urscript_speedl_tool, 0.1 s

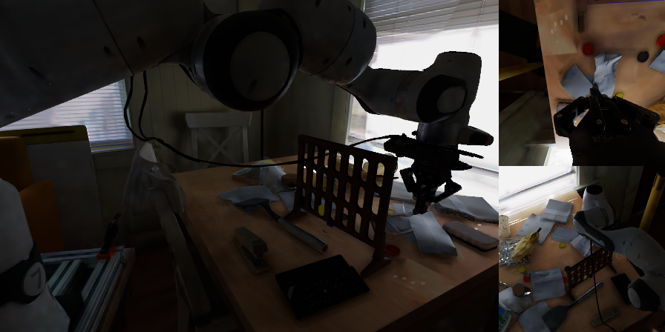R 416 305 601, 1 100 7, -48 -5 87, 9. Camera 392, 0 31 95, 100 0 0

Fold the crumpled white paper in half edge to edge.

speedl(in_tool([0.015, 0.016, 0.044, 0.00, 0.00, 0.00]), a=5)
rq_move(255)
